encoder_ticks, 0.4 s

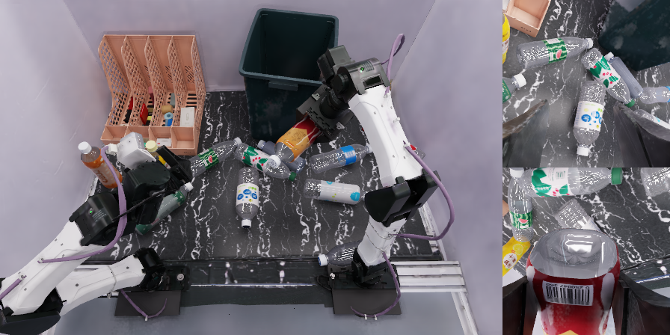R joints 20 104 124 -91 -4 64, 326 -141 296, 30 16 -94, -64 -70 -32, 57. L joints -53 44 63 -52 -45 -56, 204 200 312, 93 -3 -37, 17 -86 49, 61. Camera -179 4 954, 51 1 -86, 0 -100 -2
2272,3229,3456,1011,2000,2777,57,1449,2550,2760,1461,1536,1416,61

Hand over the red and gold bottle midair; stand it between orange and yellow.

2325,3240,3406,1011,1908,2992,17,1276,2600,2811,1350,1457,1220,62
